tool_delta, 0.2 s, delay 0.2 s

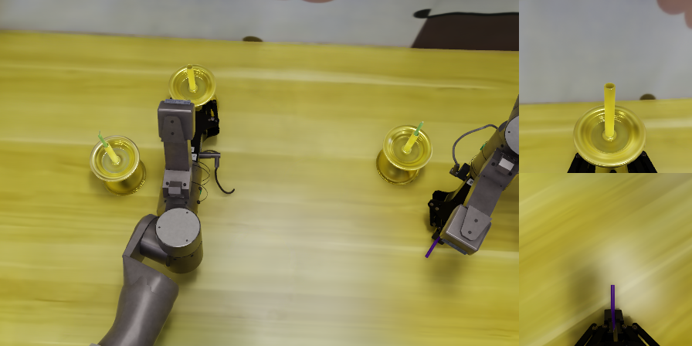R 275 961 233, -26 90 -36, -82 -1 57, 3. L -103 929 454, 6 25 97, 100 0 -6, 30. Camera 971, 0 94 33, 100 0 0

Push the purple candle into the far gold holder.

R531552468498480477497 L507522474489501503490
